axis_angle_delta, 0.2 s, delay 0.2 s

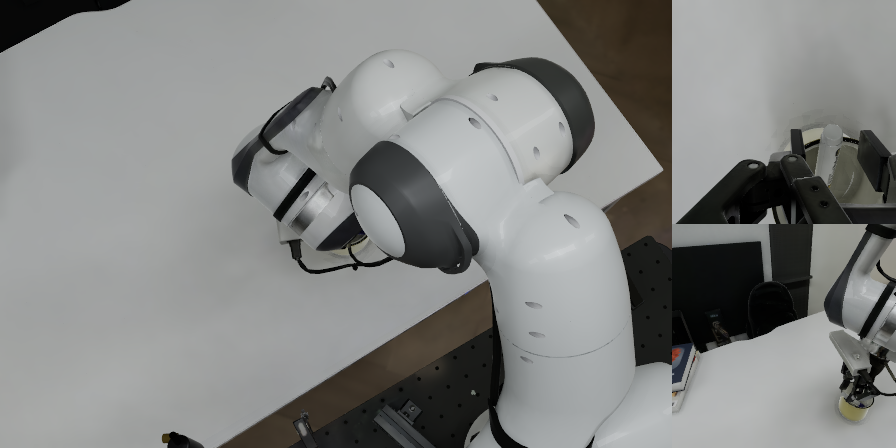R 442 51 116, 9 23 -97, 92 -39 0, 41. Camera 107 215 1453, 23 -13 -96, -51 -86 0

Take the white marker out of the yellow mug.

position: 0.2 -0.2 -1.1; rotation: 0.09 -0.21 0.97 1.3; gripper: 4.2
